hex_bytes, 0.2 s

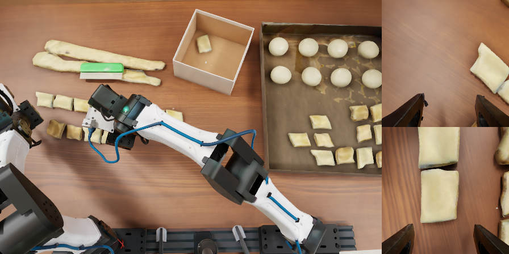R -204 871 246, -36 93 4, 18 2 98, 54. L -469 838 290, -37 78 50, 80 0 60, 45. Camera 919, -1 96 29, 100 1 0

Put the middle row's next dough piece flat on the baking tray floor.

84A7F284F7F78078136C8800800800800800800858
